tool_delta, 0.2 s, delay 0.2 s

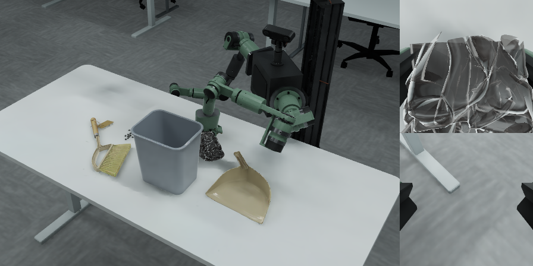R -386 1776 2458, -73 66 -17, -22 1 98, 75. L 21 1302 1736, -6 93 37, 99 0 15, 68. Base. Head 41 17. Camera 1357, 0 59 81, 100 0 0

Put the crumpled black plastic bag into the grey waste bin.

R500500500 L575449331544516472496 B500500500
